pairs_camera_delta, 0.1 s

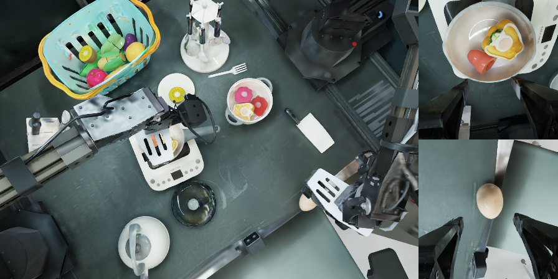R 252 142 627, -1 16 99, 72 68 -10, 61. L -144 1 622, -20 24 95, 37 92 -15, 54. Camera 716, 1 -17 -99

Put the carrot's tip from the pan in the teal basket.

R: position x=+0 y=+1 z=+7 rotation rx=+0.0 ry=+0.0 rz=-0.7 grip=+1 | L: position x=+0 y=+2 z=-1 rotation rx=-0.3 ry=+0.1 rz=+0.8 grip=-1
